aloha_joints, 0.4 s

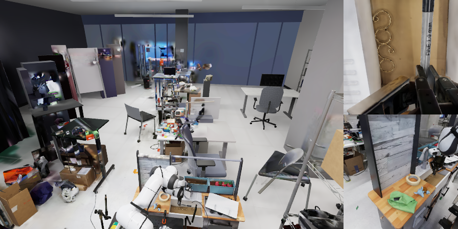R joints -24 59 3 -101 -6 161 -106, 579 -216 200, 3 0 -100, -100 2 -3, 10. Camera -661 -335 1710, 91 15 -40, 16 -99 0
[-0.422, 1.024, 0.052, -1.760, -0.105, 2.809, -1.853, 0.11]

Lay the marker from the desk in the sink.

[-0.433, 1.217, 0.052, -1.568, -0.117, 2.833, -1.877, 0.00]
